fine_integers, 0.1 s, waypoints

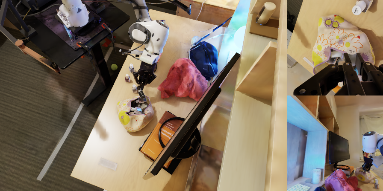R 679 -132 128, 12 -58 -80, 48 74 -47, 16. Camera 1074 -530 1138, -31 33 -89, 74 67 -1
67873,-13246,12774,6420,26794,-8240,1585

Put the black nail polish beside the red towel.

65385,-7793,12488,6824,26628,-7571,612
